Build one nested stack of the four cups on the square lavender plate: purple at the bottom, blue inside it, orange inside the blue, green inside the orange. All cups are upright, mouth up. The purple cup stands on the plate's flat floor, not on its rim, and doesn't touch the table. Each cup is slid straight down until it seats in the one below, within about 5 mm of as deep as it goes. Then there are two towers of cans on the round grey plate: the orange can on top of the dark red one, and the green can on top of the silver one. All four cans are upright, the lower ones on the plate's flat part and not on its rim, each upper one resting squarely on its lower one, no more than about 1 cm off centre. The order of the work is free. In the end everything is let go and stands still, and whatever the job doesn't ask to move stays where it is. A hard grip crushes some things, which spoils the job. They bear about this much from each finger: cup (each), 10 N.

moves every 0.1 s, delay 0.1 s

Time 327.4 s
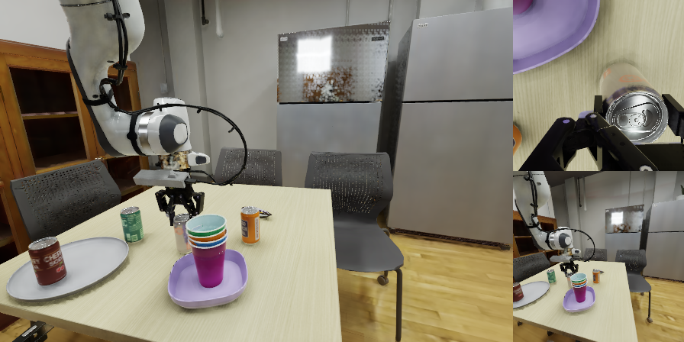C515 R444584417500600500403500523058e434440331

R500484499
R494470498
R487456497
R465451493
R444451487
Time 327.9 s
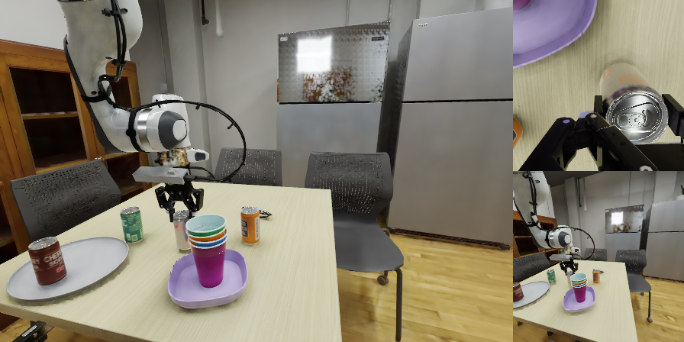C515 R443581419501600501403500524058e432438330

R425461480
R416470476
R416479473
R420484473
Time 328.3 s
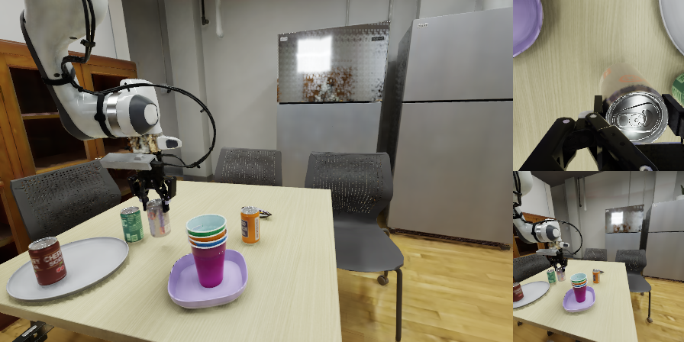C515 R422572419501600502403500523058e425433326

R424486475
R426486477
R428490479
R431493480
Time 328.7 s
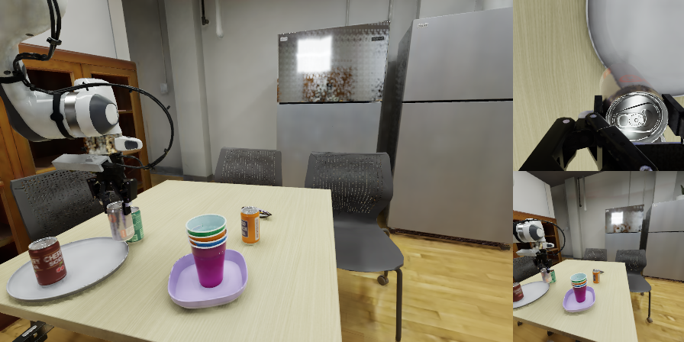C515 R397572415500600501403500523058e416432325

R447504483
R462515486
R481519492
R493519498
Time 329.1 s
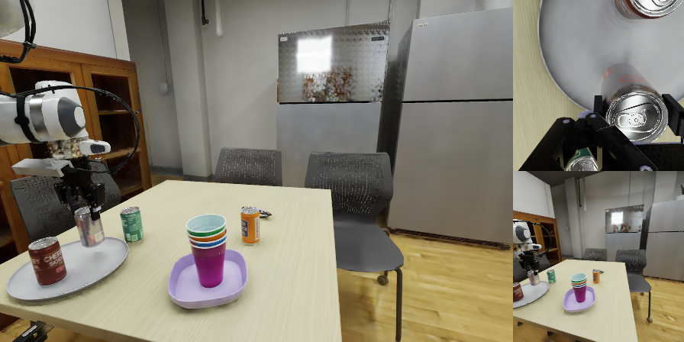C515 R380574410501600500403501523058e410433325

R498514503
R499509504
R499504505
R499502504
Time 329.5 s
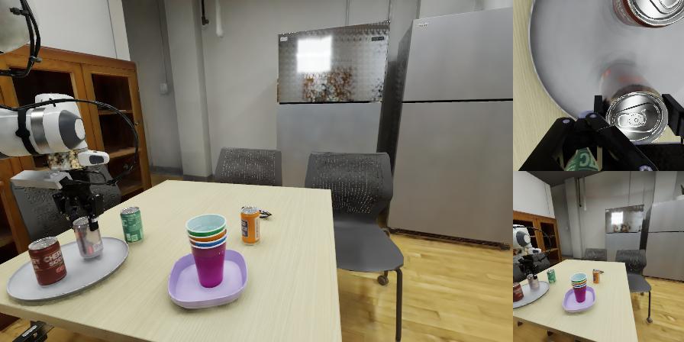C515 R379581409501600499403501523058e409436329

R499500503
R499500503
R498499503
R498498503
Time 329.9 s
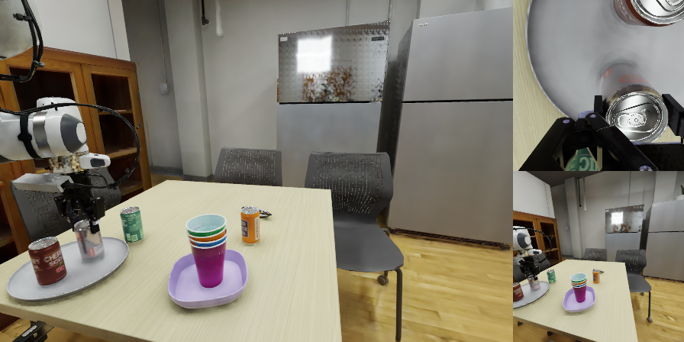C515 R379583409501600499403501523058e409437330

R498497503
R498496502
R498496502
R498496502
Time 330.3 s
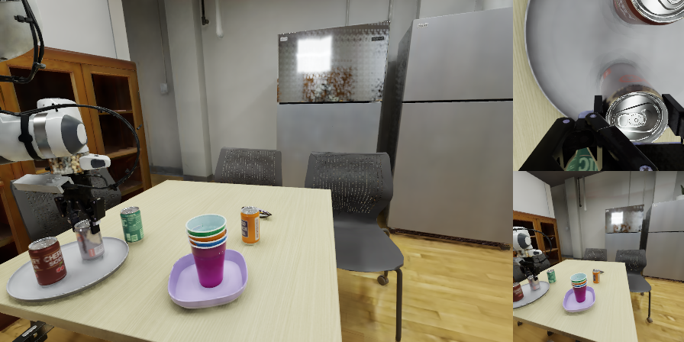C515 R379583410501600500403501524059e409438330

R499496501
R499497500
R499498499
R499498498
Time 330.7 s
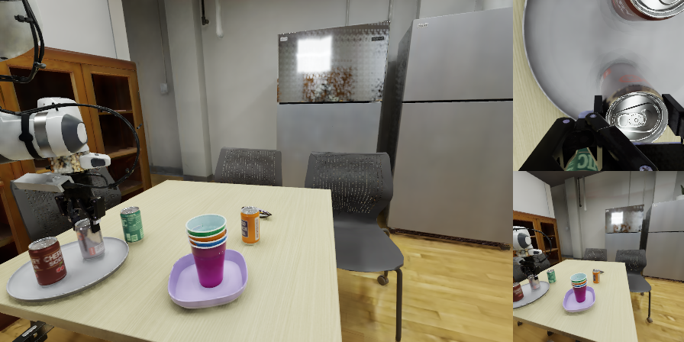C515 R379582410501600500403501524059e409438330

R499498498
R500498498
R500498498
R501498498
R501498498
R501498498
R501498498
R502498498
R502498498
R502499498
R501499498
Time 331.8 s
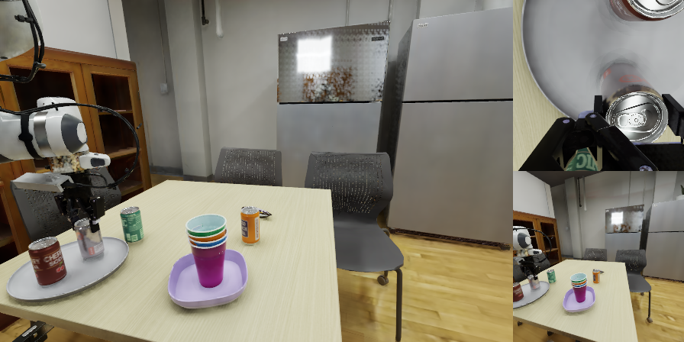C515 R379582411500600500403500524059e409438330

R501499497
R500500497
R501500497
hold
hold
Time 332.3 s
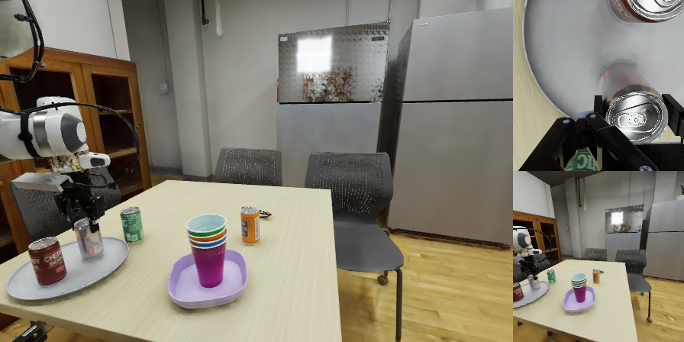C515 R379582410500600500403500524059e409437330

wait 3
R500501501
R500503501
R500504501
R500505501
R500505501
R500506502
R500506502
R500506502
R500506503500500500519
R499506503500500500519
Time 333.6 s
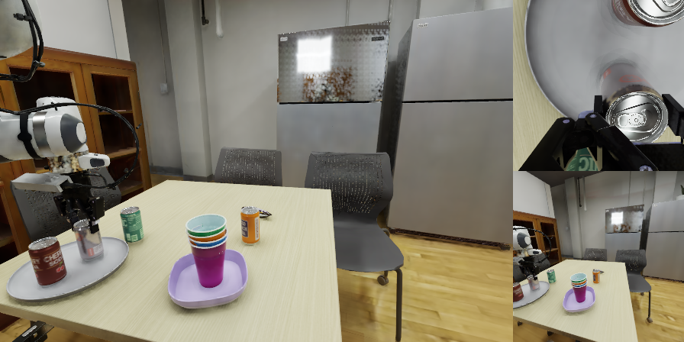C515 R379582409501600499403501524059e409437330

R499506503500500501519
R499506503500500500513
R499506503
R499506503
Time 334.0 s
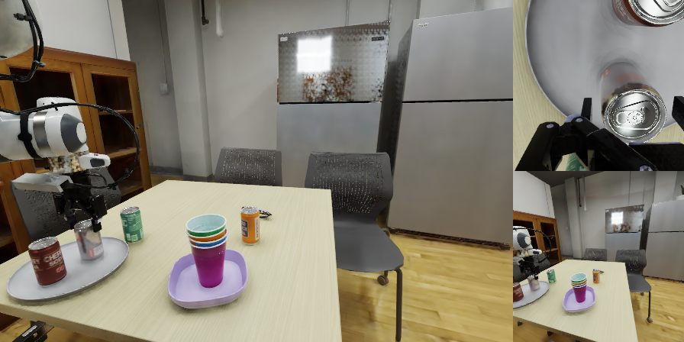C515 R379582409501600499403501524077e409437330

R499506503
R499505503
R499504504
R499502503
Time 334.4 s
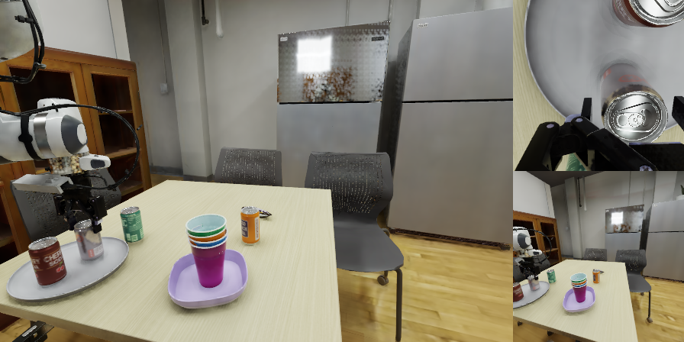C515 R379583409500600499403501524077e409438330

R499501503
hold
R500491501
R500482500
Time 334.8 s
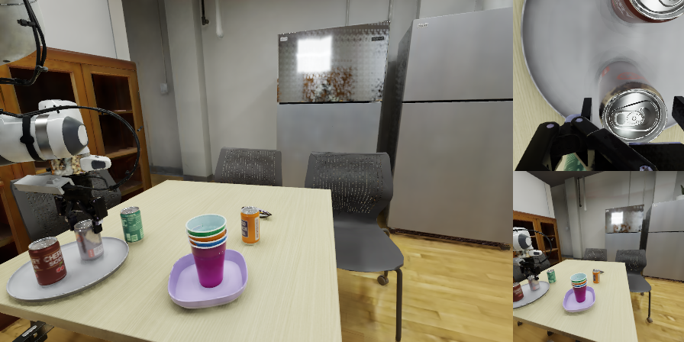C515 R379584410500600499403501524077e409438331

R500462499
R501443496
R509435494
R516435492
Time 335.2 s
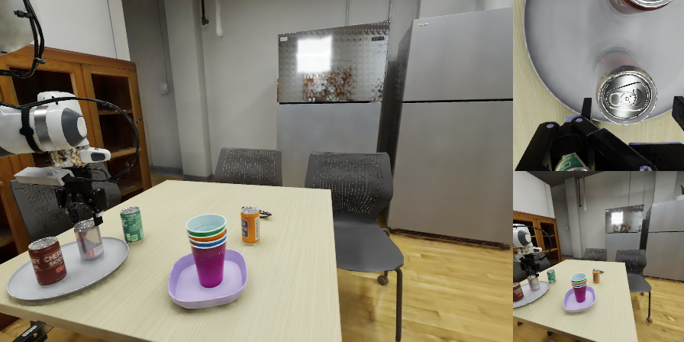C515 R379577413501600501403501524077e410436328

R540449494
R561463494
R578479496498499502500
R586488497498499502500
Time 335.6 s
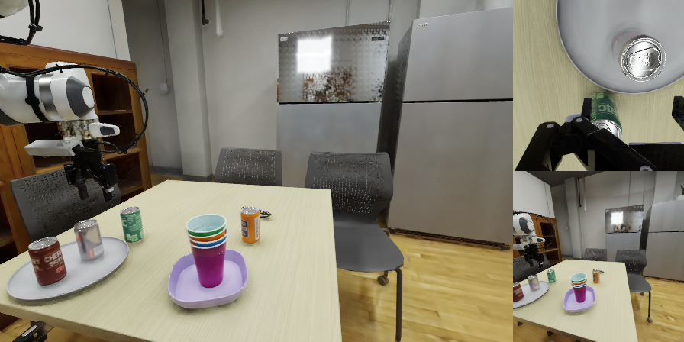C515 R390562416502600502403502525077e414429322

R587493497498499502500
R584495498498499502500
R580494499498499502500
R578494502498499502500
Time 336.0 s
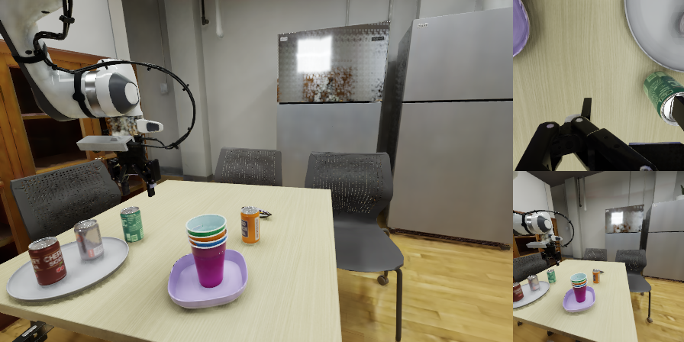C515 R419562418502600501403502525077e423428321

R577494506498499503500
R577496509498499503500
R578500512499499503500
R578504513499499503500
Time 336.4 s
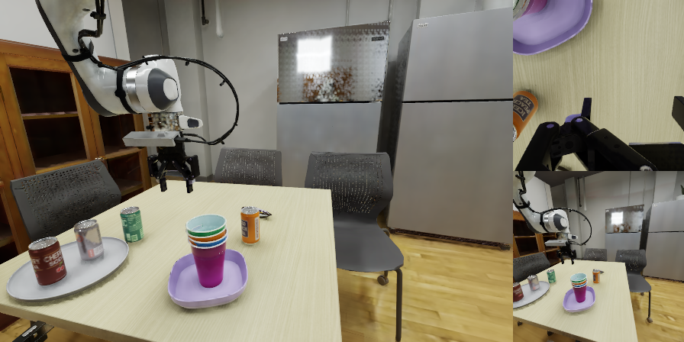C515 R445560420503600501403502525077e430430321

R578508514498499503500
R578510516498499503500
R574515517499499503500
R571519518499499504500
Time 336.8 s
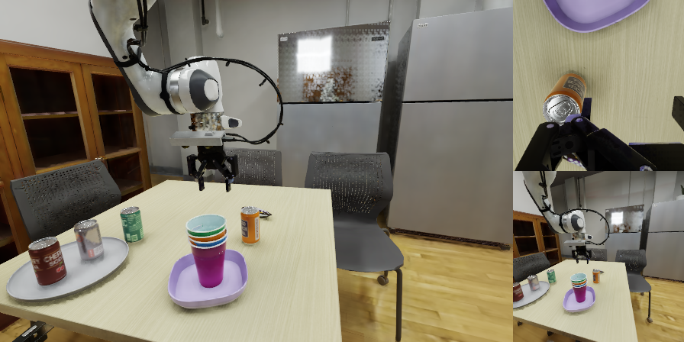C515 R471561422503600500403503525077e439435325

R557525516499499504500
R545528515499499504500
R525526512499498503500
R510522510499498503500
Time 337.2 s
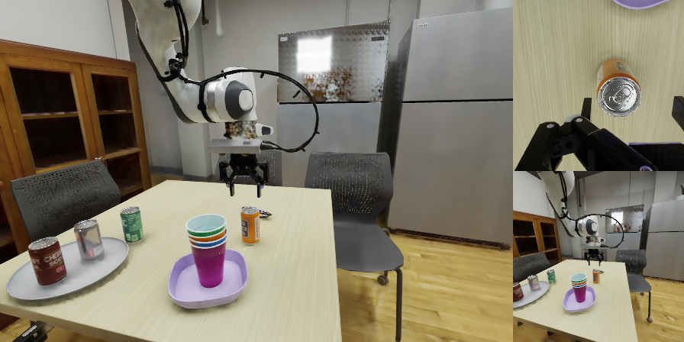C515 R491568425503600500403503525077e447443330

R500513507500498503500
R496505505500499503500
R496499504
R495497503
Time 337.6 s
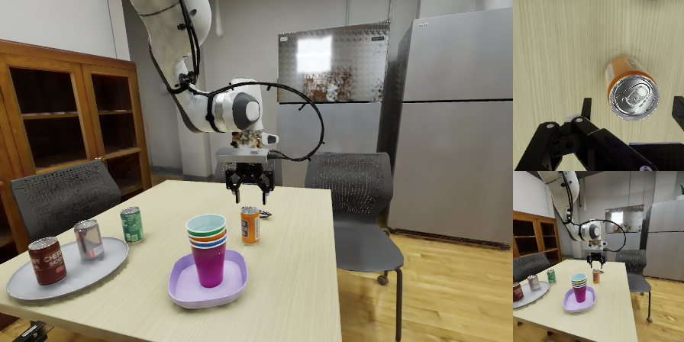C515 R494573426502600499403502525077e450448332

R495497502
R494498500
R495498500
R496499499
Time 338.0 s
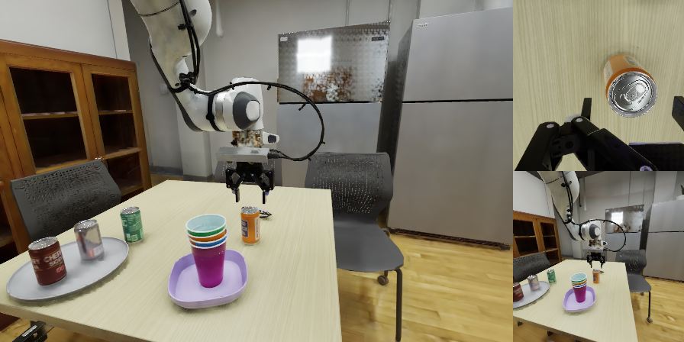C515 R493573427501600500403501525077e450449333

R497499500
hold
hold
hold
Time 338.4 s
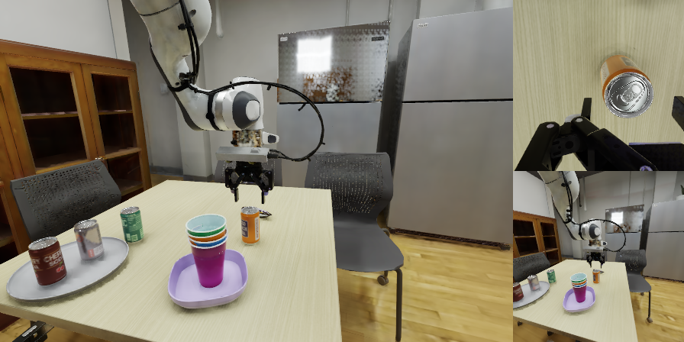C515 R492573427500600500403500524077e450449333

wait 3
R501508499
R500517499
R500528499
R501535500
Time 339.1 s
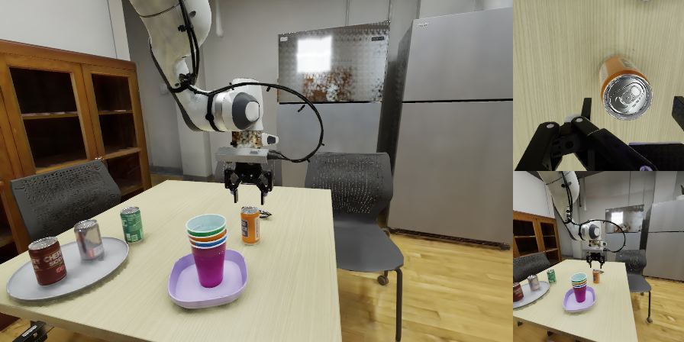C515 R492574426499600499403500524077e450449333

R502533503
R503527506
R504517507503500498500
R505509508503500498500
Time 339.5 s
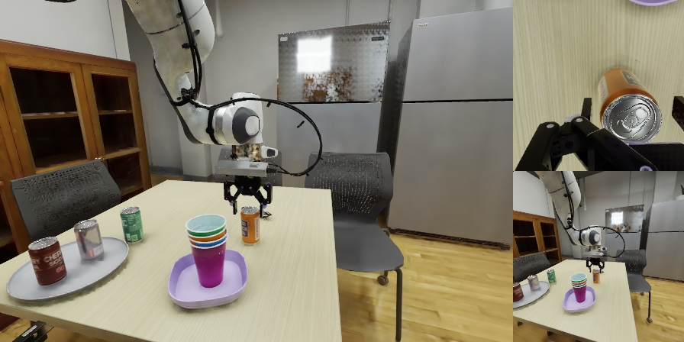C515 R491583425498600497403499524077e451453335

R505504507503500498500
R504502507503500498500
R504502506
R504503505
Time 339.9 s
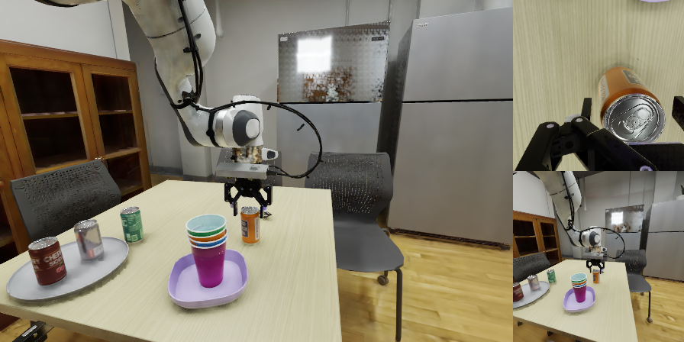C515 R491584426499600498403499524077e451454336

R503503503501500499460
R502503501501500499460
R502502501500500499460
R502501500500500499460
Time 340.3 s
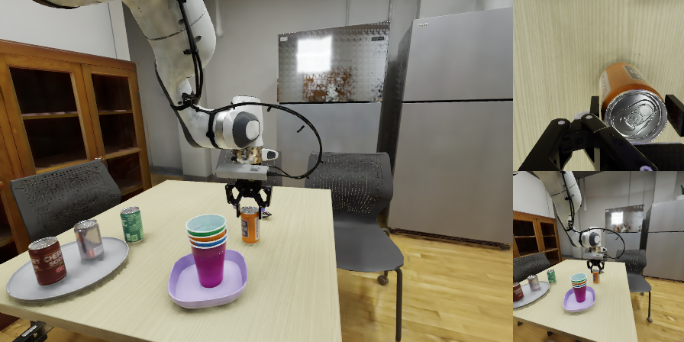C515 R492584427500600500403500524062e451455336

R501500500500500500460
R501500500500500500460
R501500500500500500460
hold
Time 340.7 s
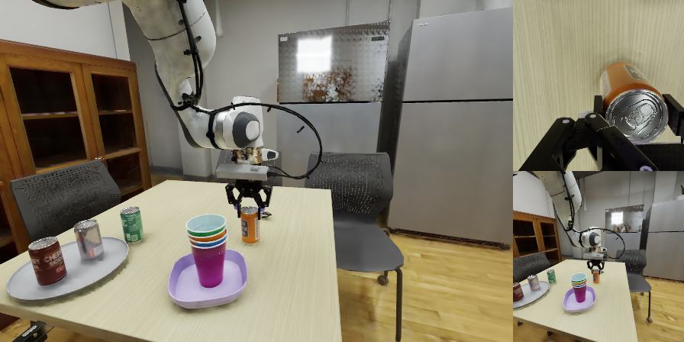C515 R492584427500600500403500524059e451454336

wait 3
R501492500
R501483500
R496461498
R490439496
R472425488
R455418479
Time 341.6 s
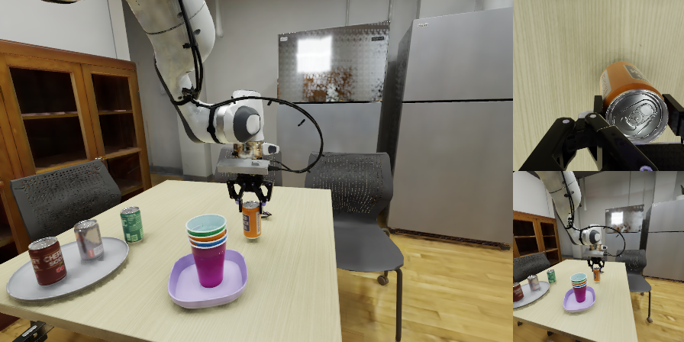C515 R493578429501600502403500524059e450452334

R435427467497500501490
R422438459497501501490
R414453453497502501490
R412463449497502501490
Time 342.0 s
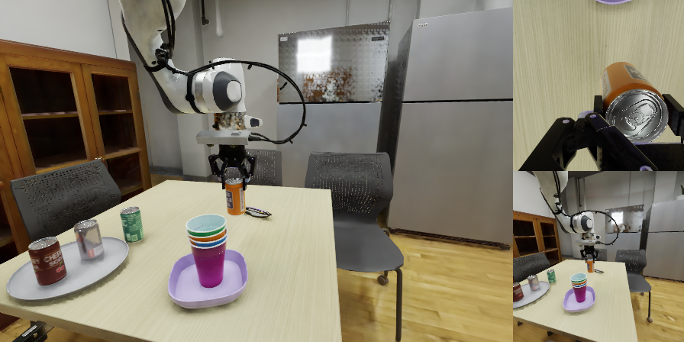C515 R478560427501600502403500523059e442438327

R413471448497502501490
R416475450
R418479452
R419482454
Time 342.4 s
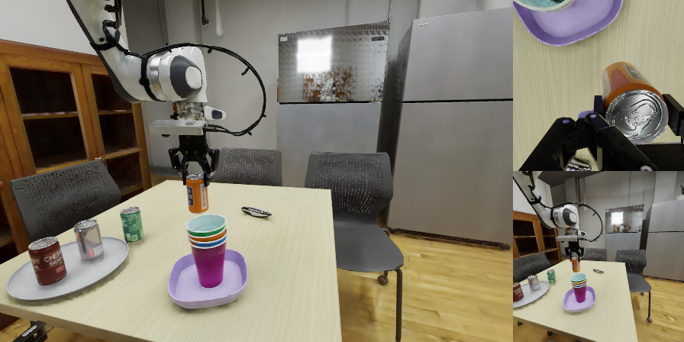C515 R453554418499600499403499523059e433428318

R420485454
R421486455
R422487456
R424487457
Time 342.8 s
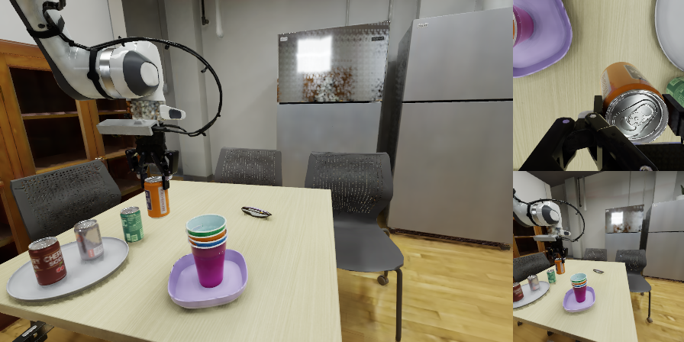C515 R424553408498600498403498523059e424422310

R425488458502501498490
R426488458502501498490
R426489459502501498490
R427489460502502498490
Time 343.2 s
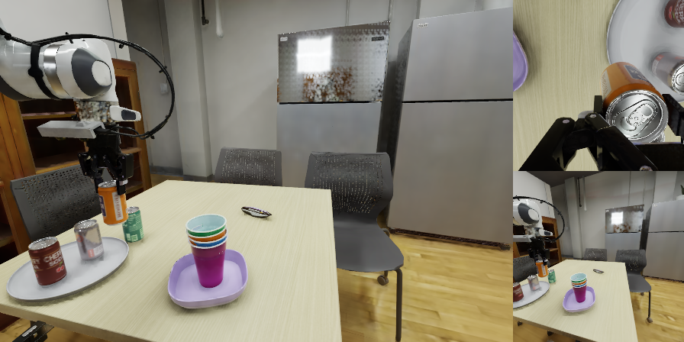C515 R403552401498600498403498523059e419419306

R429489462502502497490
R432489463501502497490
R442490468501501498490
R452490472
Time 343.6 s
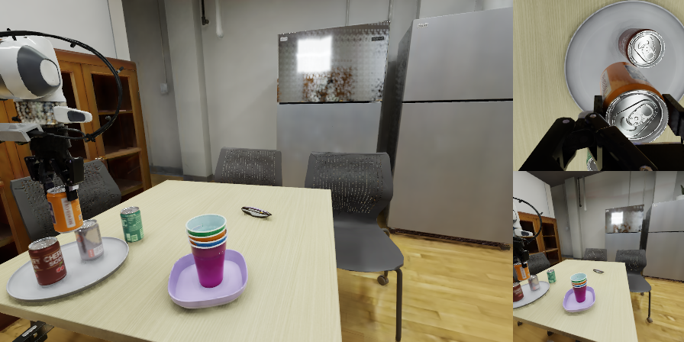C515 R379552392498600498403499523059e414418302

R473495480502502498490
R489499486502502498490
R500503491502502498490
R504505493
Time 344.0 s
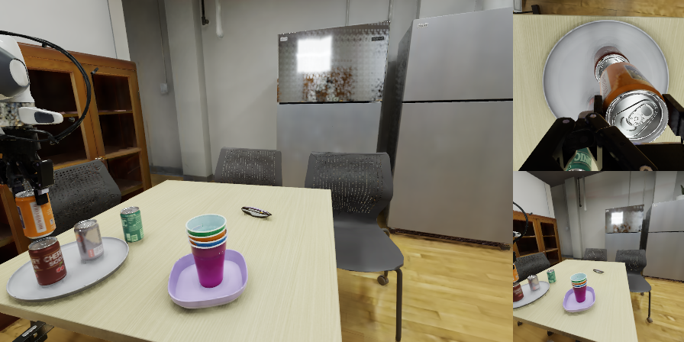C515 R368552388499600499403499523059e411418302

R503505494
R502505495
R502504496
R502503496
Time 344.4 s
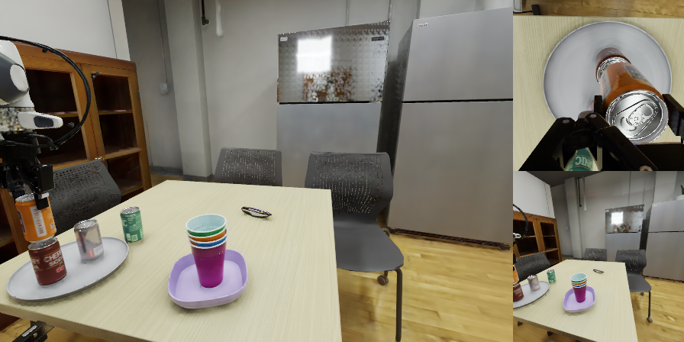C515 R368555387499600499403499523059e411418303

R503502496
R503501496
R503499496
R503498496
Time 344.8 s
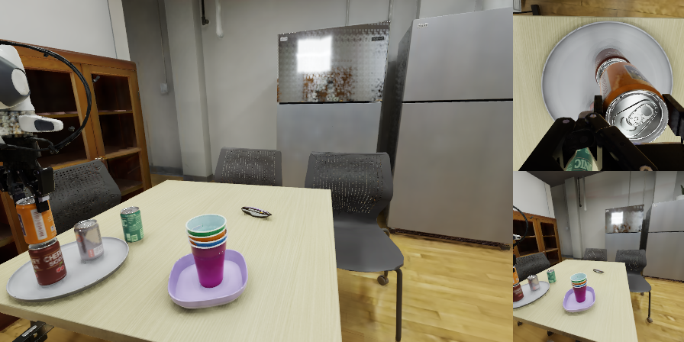C515 R368556387499600499403499523059e411419304

R503497496
R503496496
R503496496
R502496496
